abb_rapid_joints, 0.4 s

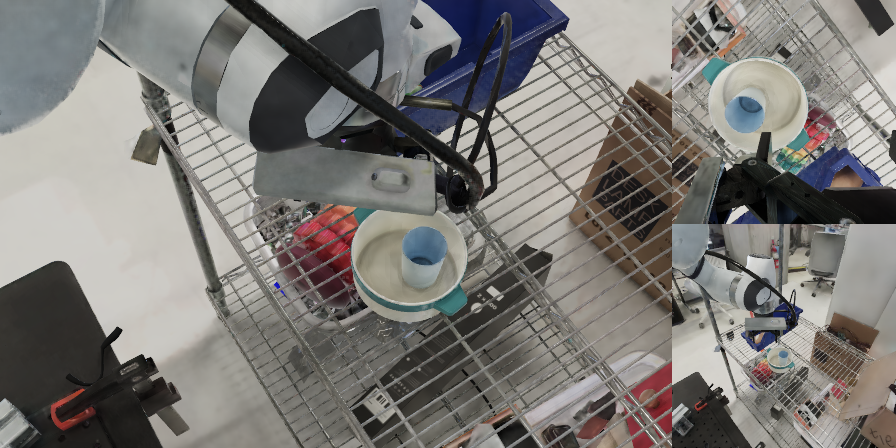R joints 2 28 14 -113 -10 139 -32, 595 158 171, 0 0 -100, -80 60 0, 88. Camera 388 -187 825, 25 43 -87, 87 -49 0
MoveAbsJ [1.8,27.7,13.5,-112.7,-10.1,138.8,-31.7], vmax, fine, tool0;
g_MoveTo 88.4;

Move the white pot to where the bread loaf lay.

Stop;
